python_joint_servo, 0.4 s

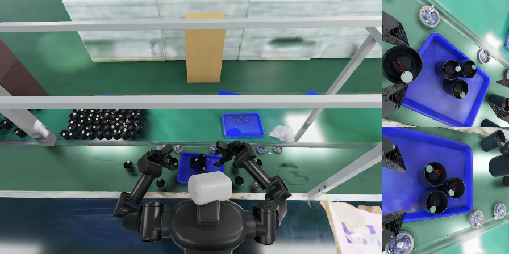R joints -39 -34 42 -101 5 48 70, 481 -79 114, 8 55 -83, 99 -13 1, 67. L joints -15 38 -15 -122 -21 63 -81, 442 200 144, 24 -50 -83, -90 -43 0, 62. Camera -143 42 1420, 57 3 -82, 2 -100 -3
right.servo_j([-0.672, -0.594, 0.737, -1.768, 0.080, 0.829, 1.218])
right.gripper.move(0.067)
left.servo_j([-0.254, 0.671, -0.259, -2.129, -0.374, 1.099, -1.406])
left.gripper.move(0.062)

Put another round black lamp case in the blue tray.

right.servo_j([-0.502, -0.802, 0.520, -1.716, 0.024, 0.576, 1.296])
left.servo_j([-0.353, 0.508, -0.554, -2.259, -0.544, 1.461, -1.307])
left.gripper.move(0.021)
